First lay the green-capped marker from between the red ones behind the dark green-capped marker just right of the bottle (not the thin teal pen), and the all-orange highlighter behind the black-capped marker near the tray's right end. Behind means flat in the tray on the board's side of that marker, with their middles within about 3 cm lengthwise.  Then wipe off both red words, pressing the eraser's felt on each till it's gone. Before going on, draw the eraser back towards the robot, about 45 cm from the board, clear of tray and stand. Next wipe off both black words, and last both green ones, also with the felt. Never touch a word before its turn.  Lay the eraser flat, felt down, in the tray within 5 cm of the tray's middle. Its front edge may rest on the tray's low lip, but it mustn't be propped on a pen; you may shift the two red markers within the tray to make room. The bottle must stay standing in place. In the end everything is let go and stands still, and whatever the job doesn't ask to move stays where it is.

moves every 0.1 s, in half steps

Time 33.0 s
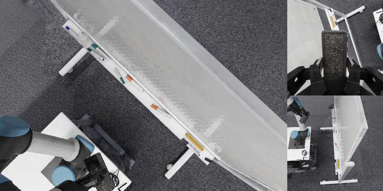C586 R463699205547585524423552464049

R539492614527488455490
R534494606525486460490
R530492593524486464490
R527494590522486465490
R527492584522484468490
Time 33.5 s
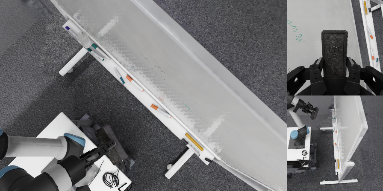C586 R471698225564564542444577469049

R526494583522482468490
R526492583522480468490
R523494583521478469490
R522494576519478471490
R522498570516478474490
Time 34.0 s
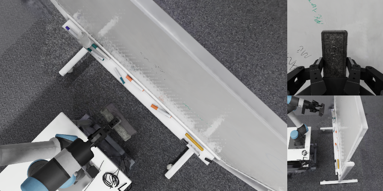C586 R477696245569536563472593477049

R518500554513484479490
R514500541510488485490
R509502521506494494490
R504502510
R501504501
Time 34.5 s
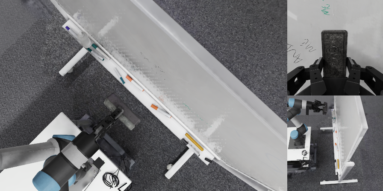C586 R480696251567526569482596481049

hold
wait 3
R507488510506500494490
R514476520510500490490
R525458535517500483490
R531450542522500479490
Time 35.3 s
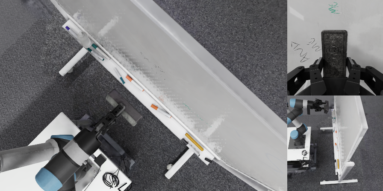C586 R482691255569516571489599488049

R538434552528500474490
R541428558530500471490
R546426564530500471490
R549430566529500472490
R552448564520500481490
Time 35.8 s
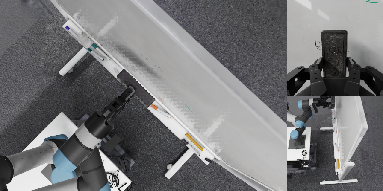C586 R492676269569485571510599510049

R549464561515500486490
R541484546506500494490
R533492538
R521498522
R514498515
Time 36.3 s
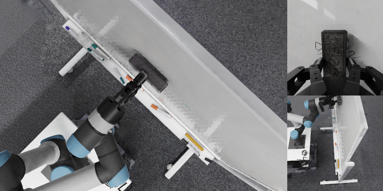C586 R500673278568480571514598514049

R507498507
R506498506
R504498504
R504498504
R503498503
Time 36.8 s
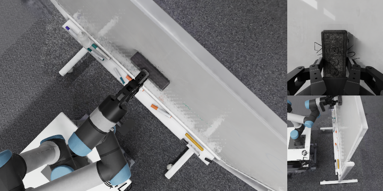C586 R501673279568480571514598514049

R503500503
R503500503
R504498504
R503498503
hold
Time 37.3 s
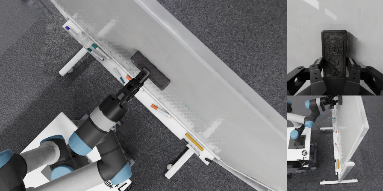C586 R501672279568479570515598514049

R504500502497500503490
R504500502496500504490
R501500501494500506490
R500500500496500507490
R501500499496500507490
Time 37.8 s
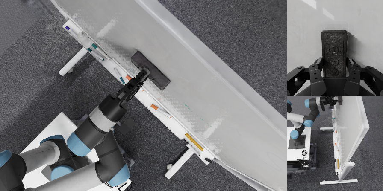C586 R501672279568484571511599512049

R501500499494500506490
hold
hold
hold
hold
R493502490
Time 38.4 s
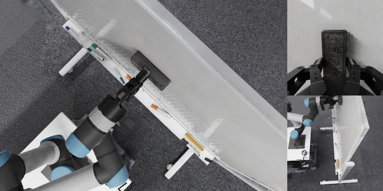C586 R501672279569486571510599510049

R484502480
R480512447497500497490
R485520420494500494490
R525540399488500487490
R562552397483500483490
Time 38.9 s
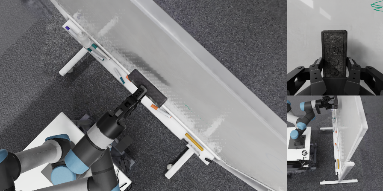C586 R501677265568486572515599505049

R589562396481500477490
R592564396481500477490
R593564401481500477490
R593566403481500480490
R591554439485500484490
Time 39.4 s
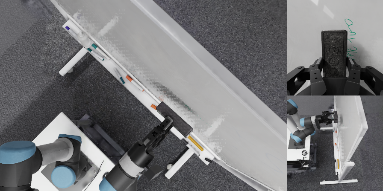C586 R522691243565486575532594490049

R588542471489500488490
R569520509494500494490
R552510520
R526500522
R517500515
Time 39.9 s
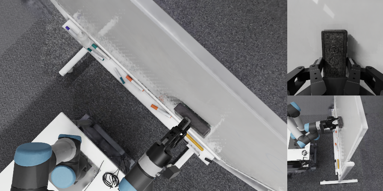C586 R534695244564486575535593487049

R507500507
R506500506
R506500503
R504498502
R506500503
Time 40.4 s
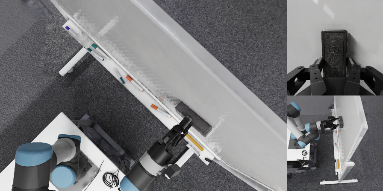C586 R535695245564486575535593487049

R504500504
R504500504
R504500504
R504500504
R506500506
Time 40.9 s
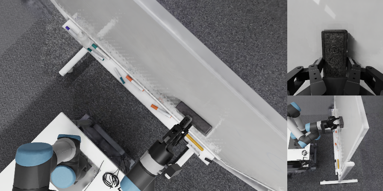C586 R536695245564486575536593487050

R504500504
R503500503
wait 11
R489502488
R477502475
R450526459498500507490
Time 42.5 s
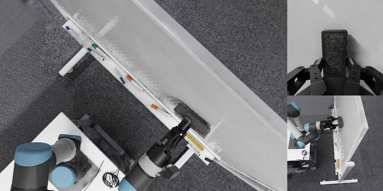C586 R533696243565487575535593487049

R433548453494502514490
R429594466491504528490
R435620484486508538490
R441642498486508543490
R439642500485508545490
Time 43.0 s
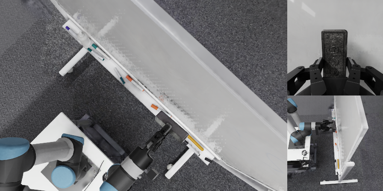C586 R519720238568510573510597478049

R441642501486508543490
R440644504483508543490
R440644510483508541490
R442644517482506539490
R443644524481506538490
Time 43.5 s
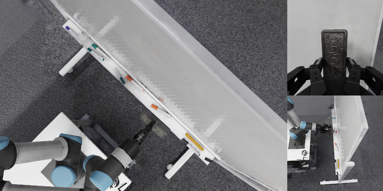C586 R507753240564541565476591466049

R446642527478506535490
R448642535478504532490
R448642541477504530490
R451642550475502529490
R450640552474502528490
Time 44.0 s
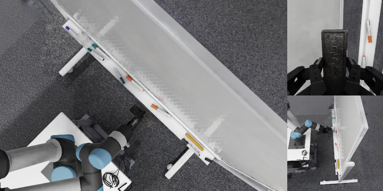C586 R495784248552566554454575452049

R455640557474500528490
R455640557474500528490
R456640558472500526490
R455640557472500526490
R466642557472500526490
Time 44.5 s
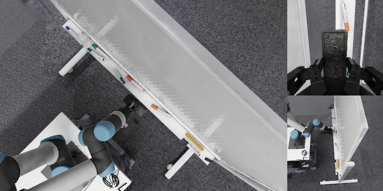C586 R486813260538584539442555439049

R477642557471500528490
R497636555471500528490
R510626551471500528490
R517600539477500522490
R515576530483500517490
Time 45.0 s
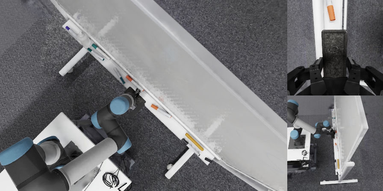C586 R485843272518597519433526430049

R508538514491500508490
R503516506
hold
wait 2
R506526506496498504490
R511552512493496507490
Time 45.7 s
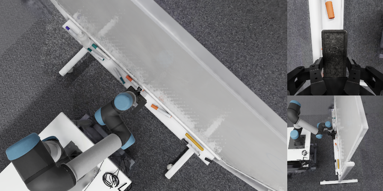C586 R486849274514598515433520429049

R514564515488496511490
R511554512486498511490
R508540509486498511490
R506536506488498511490
R504528504493500507490
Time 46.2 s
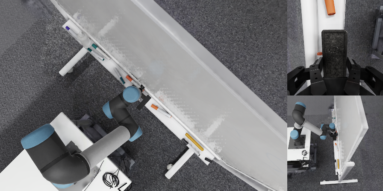C586 R489860276505600506433508426049

R503524503496500504490
R501512501
R500506500
hold
hold
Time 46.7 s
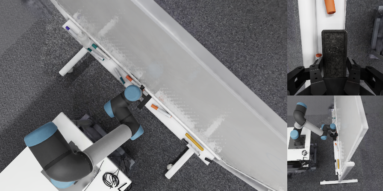C586 R489862276504600504433506426049

R501502501500500500514
R499502501500500500511
R500484500506502494511
R499466499512506489508
R493442493516506485500
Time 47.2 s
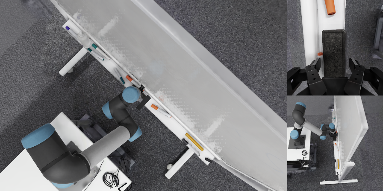C586 R488859276508599508432512428060

R488432487517504483500
R470416468515500486525
R457408452513500488525
R445410442507500493525
R444418440504502496512
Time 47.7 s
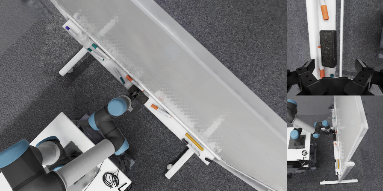C586 R480841268517597517433524430085

R453438451
R466452461501500499500
R484476480
R492488491
hold
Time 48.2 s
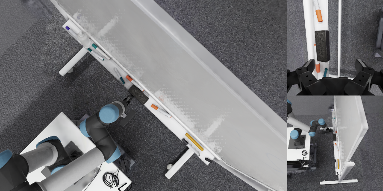C586 R475833262518597518433525430085

hold
hold
hold
hold
hold
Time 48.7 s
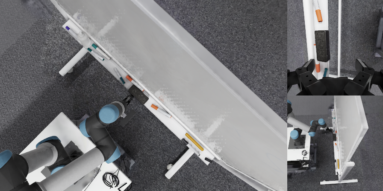C586 R474833262518597518433525430085

hold
hold
hold
hold
hold
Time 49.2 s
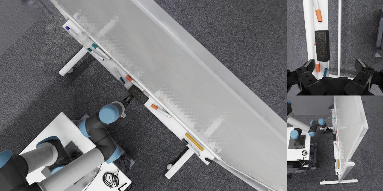C586 R474833262518597518433525430085

done
